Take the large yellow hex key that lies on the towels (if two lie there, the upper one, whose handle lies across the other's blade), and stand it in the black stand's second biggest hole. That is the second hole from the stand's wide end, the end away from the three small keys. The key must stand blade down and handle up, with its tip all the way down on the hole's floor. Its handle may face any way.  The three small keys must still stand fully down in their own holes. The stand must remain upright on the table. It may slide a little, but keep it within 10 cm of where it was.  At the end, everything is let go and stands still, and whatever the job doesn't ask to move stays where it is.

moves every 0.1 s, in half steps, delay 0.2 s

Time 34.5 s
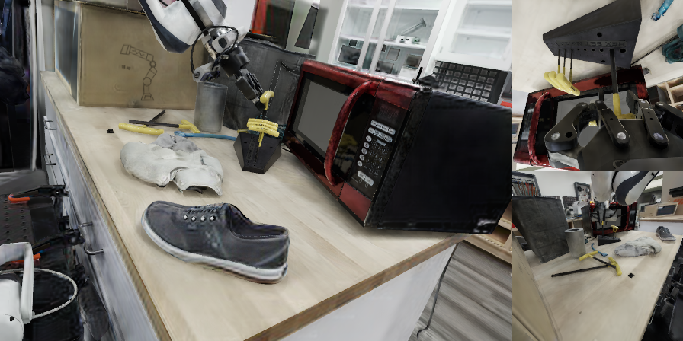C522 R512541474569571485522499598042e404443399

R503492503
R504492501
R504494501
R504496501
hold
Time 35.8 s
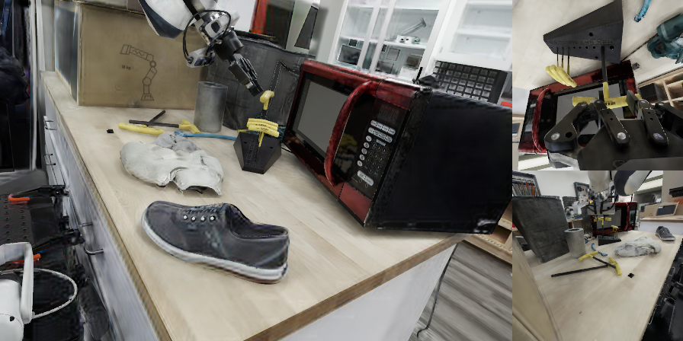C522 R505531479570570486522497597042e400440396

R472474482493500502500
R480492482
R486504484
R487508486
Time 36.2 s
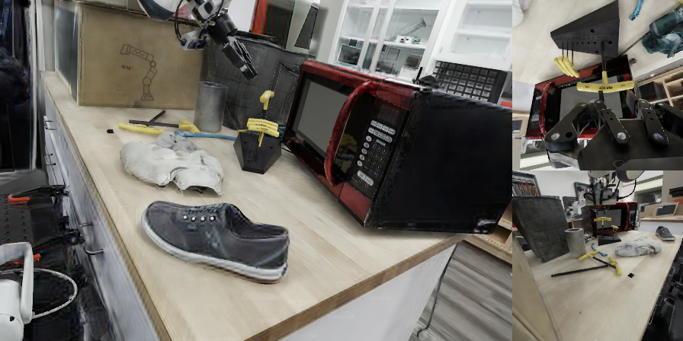C522 R501522480570570486522497597042e395437393

R487506488
R487506488
R488504491
R492500492
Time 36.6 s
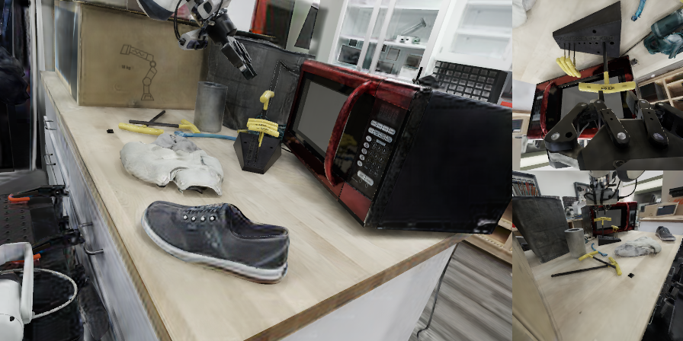C522 R500523479569570485523498597042e395437393

R495498495
R499498496
hold
hold
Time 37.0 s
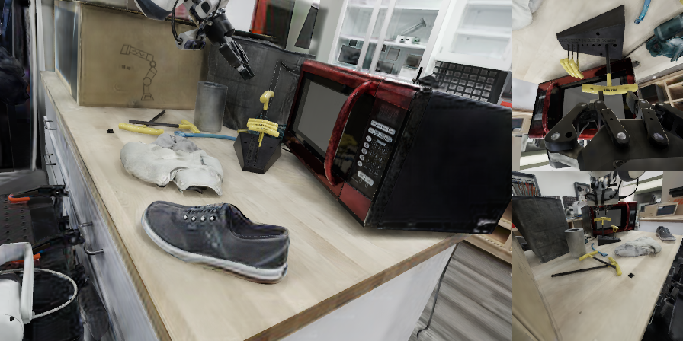C522 R499523478569571484522500597042e394436393

hold
hold
hold
hold
R501500504
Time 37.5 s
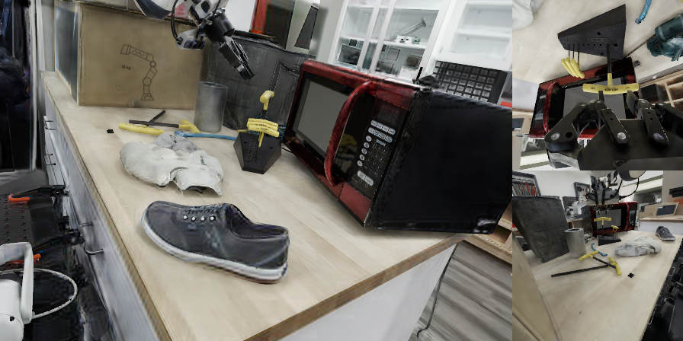C522 R499523477569571484522500597042e394436392

R501500504
hold
hold
hold
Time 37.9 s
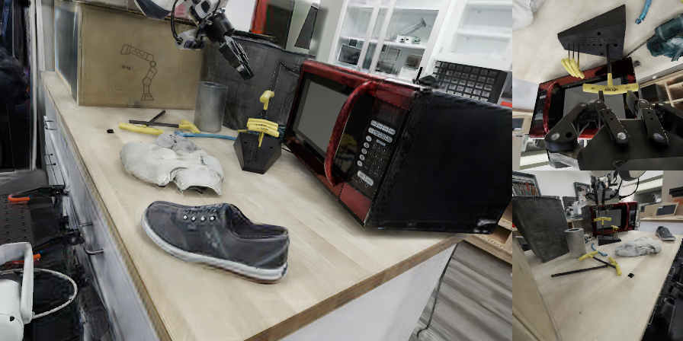C522 R499523477569571484522500597042e394436392

hold
hold
hold
hold
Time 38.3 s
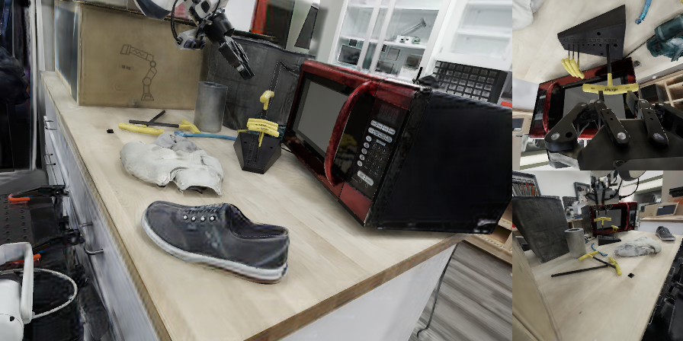C522 R499523477569571484522500597042e394436392

hold
hold
hold
hold
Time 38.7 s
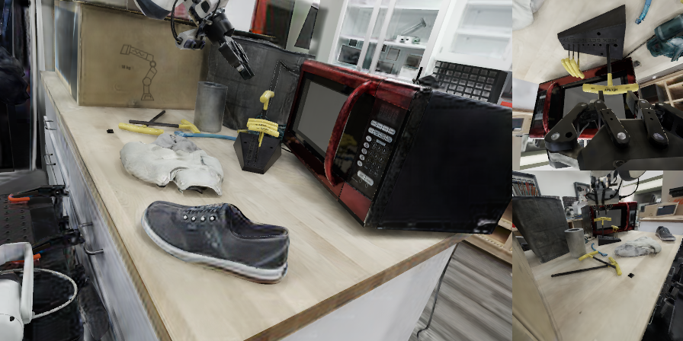C522 R499523477569571484522500597042e394436392

done
